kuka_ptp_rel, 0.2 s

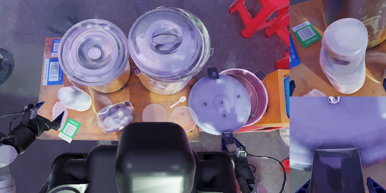R joints 41 -30 -14 -66 27 -54 -43, 93 -467 21, 88 11 -47, 13 -99 0, 62. L joints 52 44 44 -125 109 49 147, 241 410 247, 74 -33 -59, -41 -91 0, 103. Camera 126 -6 1151, 18 0 -98, 0 -100 0

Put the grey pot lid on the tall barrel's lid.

R: PTP_REL {A1 0.37, A2 -0.11, A3 0.12, A4 -0.96, A5 0.19, A6 0.76, A7 0.48}
R: GRIP(64.2)
